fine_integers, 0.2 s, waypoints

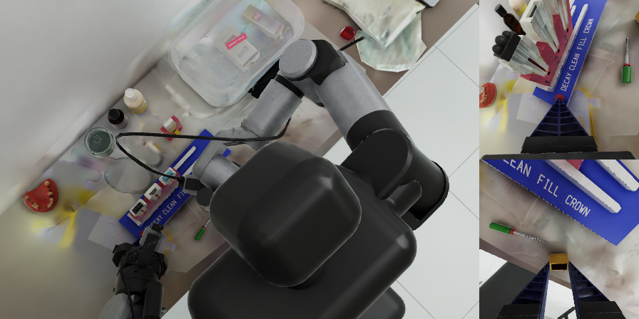R 194 -52 30, 0 0 -100, 59 -81 0, 36. L 274 168 28, 51 -44 -74, -83 -46 -30, 0. Camera 55 67 1439, 14 -13 -98, -69 -72 0
19444,-5225,3039,-29850,-9744,-29,3622,27374,16809,2812,23682,-15824,10998,0

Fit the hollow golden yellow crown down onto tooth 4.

19476,-5125,3999,-29808,-9730,-168,0,27293,16863,3834,23720,-15800,10933,0
